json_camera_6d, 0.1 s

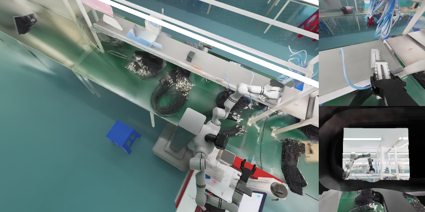R 663 425 1090, 50 -83 26, 87 46 -20, 65. L 943 -93 1333, 40 1 91, 68 66 -31, 60. Camera 1696, 0 -40 -92
{"right": {"position": [0.663, 0.425, 1.090], "rotation": [-0.050, -0.323, -0.945, 0.867, 0.456, -0.202], "gripper": 0.065}, "left": {"position": [0.943, -0.093, 1.333], "rotation": [0.612, -0.747, -0.259, 0.680, 0.664, -0.310], "gripper": 0.060}}

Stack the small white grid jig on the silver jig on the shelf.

{"right": {"position": [0.663, 0.424, 1.090], "rotation": [-0.049, -0.325, -0.944, 0.866, 0.457, -0.203], "gripper": 0.066}, "left": {"position": [0.958, -0.120, 1.347], "rotation": [0.588, -0.737, -0.334, 0.674, 0.674, -0.302], "gripper": 0.019}}
